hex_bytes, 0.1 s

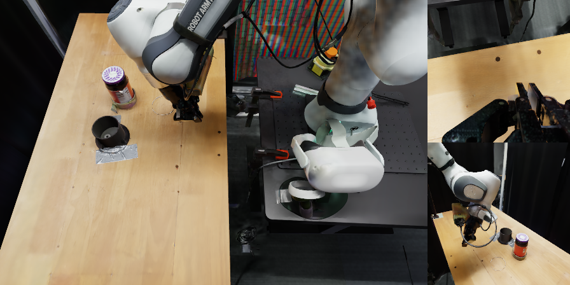R -39 650 418, 40 91 -11, -20 -3 -98, 11. Camera 761, 1 89 46, 100 -1 0

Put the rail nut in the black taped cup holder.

75B8257A98197AC7E1FFF
